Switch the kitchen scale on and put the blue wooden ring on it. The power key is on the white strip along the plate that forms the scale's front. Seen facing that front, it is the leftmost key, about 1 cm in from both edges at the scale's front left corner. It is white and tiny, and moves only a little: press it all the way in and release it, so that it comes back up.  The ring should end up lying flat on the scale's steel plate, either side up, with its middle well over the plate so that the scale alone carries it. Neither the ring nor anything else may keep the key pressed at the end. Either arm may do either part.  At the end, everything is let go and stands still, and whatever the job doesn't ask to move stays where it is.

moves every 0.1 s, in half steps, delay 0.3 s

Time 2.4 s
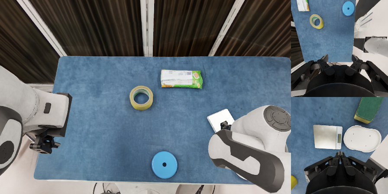C569 R576698279499600500545500411001e562546210 L437636277500600499496499400085e431552159

R500520504
R498514506
R498512506
R498510506
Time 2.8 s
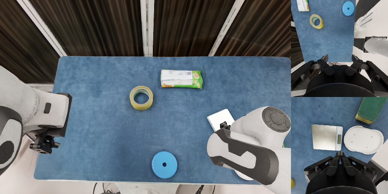C569 R577701279499600500547500412001e562547213 L437636277500600499496499400085e431552159

R498510506
R499510504
R499508502
R500506500
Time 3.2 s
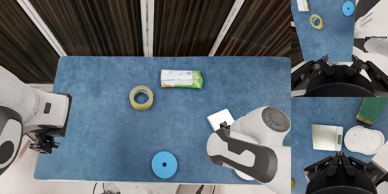C569 R577701279499600500547501412001e562547214 L437636277500600499496499400085e431552159

hold
hold
hold
hold
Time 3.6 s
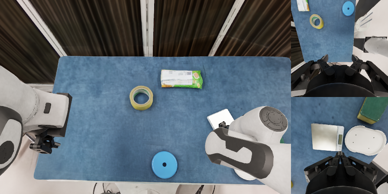C569 R576702279499600500548500412001e561548216 L437636277500600499496499400085e431552159

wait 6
R506504507
R510508513500502500499
R510510513
R509518510
R509524506
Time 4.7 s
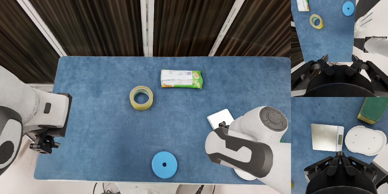C569 R577702280499600500547501412001e561548217 L437636277500600499496499400085e431552159

R506524502
R504524501
R501522503
R500520504
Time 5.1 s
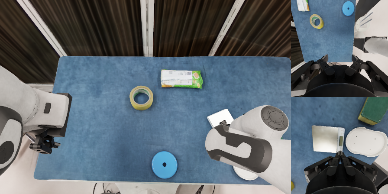C569 R578703281499600500547501412001e561548218 L437636277500600499496499400085e431552159

R498520506
R498520506
R499520504
R499518504
